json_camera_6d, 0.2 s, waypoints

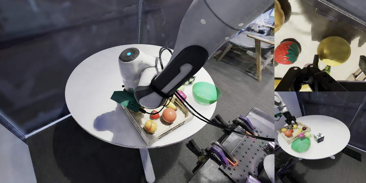R 5 64 729, 9 54 84, -84 -42 35, 73. Camera 613, 2 -71 -70
{"arm": {"position": [0.005, 0.064, 0.729], "rotation": [-0.539, 0.734, -0.413, -0.838, -0.416, 0.355], "gripper": 0.073}}

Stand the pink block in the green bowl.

{"arm": {"position": [0.086, 0.026, 0.710], "rotation": [-0.653, 0.631, -0.418, -0.752, -0.478, 0.453], "gripper": 0.080}}
